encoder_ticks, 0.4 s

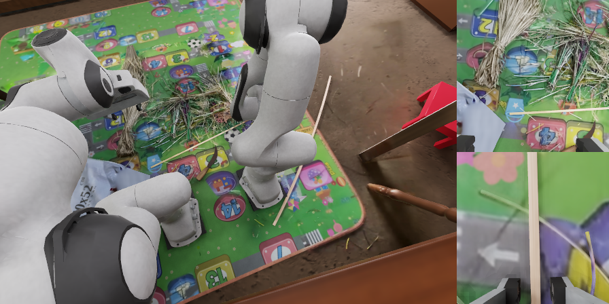R joints -22 24 0 -162 -3 186 109, 311 -322 12, 0 0 -100, -99 -11 0, 25. L joints 0 -39 1 -158 0 121 44, 334 199 334, 3 -2 -100, 2 -100 2, 78. Camera -139 6 860, 34 -14 -93, -39 -92 0
1799,2317,2045,206,2014,4160,3290,25,2042,1601,2060,250,2045,3420,2550,78

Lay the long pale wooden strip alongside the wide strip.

1800,2320,2046,205,2021,4163,3286,12,2042,1601,2060,250,2045,3420,2550,78
